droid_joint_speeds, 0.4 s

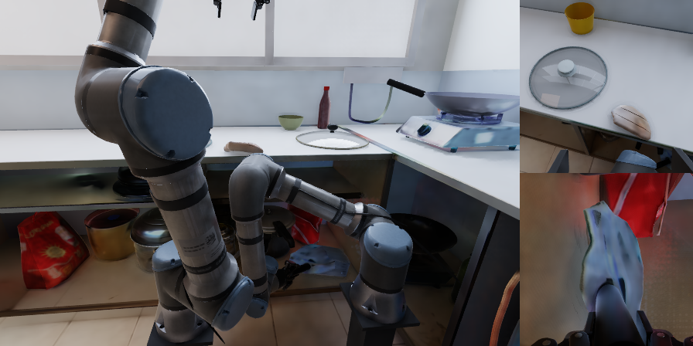R joints -17 -158 -117 -63 37 72, 404 -143 89, 60 -77 -23, 13 -18 97, 39. L joints -131 -76 -41 -128 122 -49, 208 110 1073, 62 17 -77, 26 -97 0, 88. Camera -554 122 935, 93 -9 -35, -10 -100 0

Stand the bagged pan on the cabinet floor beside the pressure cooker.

[0.00, -0.03, 0.01, 0.01, 0.00, 0.00, 1.00, 0.00, 0.00, 0.00, 0.00, 0.00, 0.00, 0.00]
